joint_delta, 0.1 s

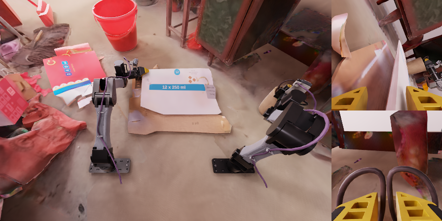R joints -41 91 36 53 0 0, 339 -609 204, 75 -66 -4, -66 -75 0, 14. L joints 1 155 110 34 74 -53, 592 157 70, 27 -96 -6, -39 -17 90, 36. Camera -125 19 770, 51 1 -86, 1 -100 -1

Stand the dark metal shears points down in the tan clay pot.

R500502499505500500518 L501502497514505481523
